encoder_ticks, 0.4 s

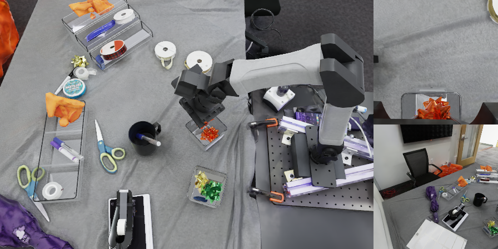R joints -10 108 76 -44 13 35, 358 -74 97, 20 -26 -94, -72 -69 4, 46. Camera 393 339 886, 3 -45 -89, -100 -7 1
1940,3273,2908,1552,2195,2441,46

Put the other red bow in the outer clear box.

1939,3297,2862,1643,2192,2435,44
